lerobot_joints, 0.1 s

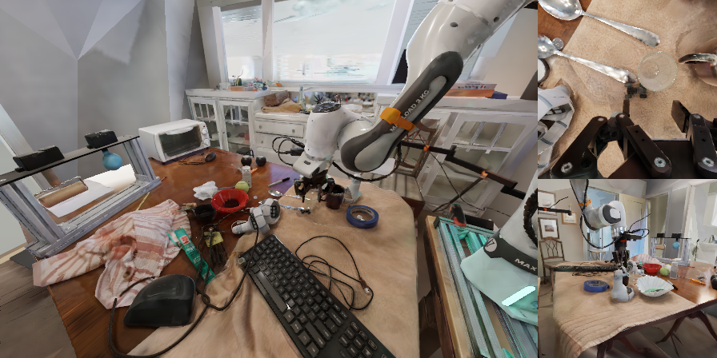R joints -4 13 5 -137 -26 152 -97, 517 -1 86, 8 -16 -98, -86 -50 1, 56. Camera 360 544 498, 46 -73 -51, -85 -52 -2
{"j1.pos": -4.0, "j2.pos": 12.5, "j3.pos": 5.2, "j4.pos": -136.9, "j5.pos": -25.8, "j6.pos": 151.6, "j7.pos": -97.3, "grip.pos": 63}

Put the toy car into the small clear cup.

{"j1.pos": -3.4, "j2.pos": 15.7, "j3.pos": 4.8, "j4.pos": -134.7, "j5.pos": -27.9, "j6.pos": 153.7, "j7.pos": -96.8, "grip.pos": 62}
